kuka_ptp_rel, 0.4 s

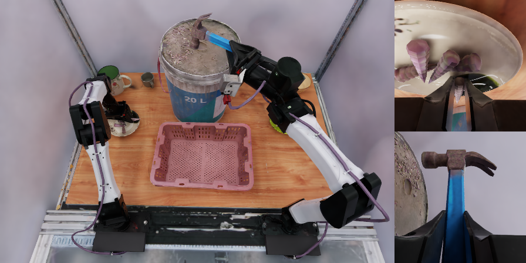R joints 27 79 79 10 -26 -80, 390 -68 484, 60 78 16, -1 -18 98, 25. L joints 13 141 118 -69 9 -75, 456 349 18, -1 -17 -99, 100 -3 0, 14. Camera -175 5 968, 51 3 -86, 2 -100 -2

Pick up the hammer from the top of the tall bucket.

R: GRIP(0.0)
L: PTP_REL {A1 -0.78, A2 -11.84, A3 -1.42, A4 4.70, A5 0.47, A6 2.89}
L: GRIP(0.0)
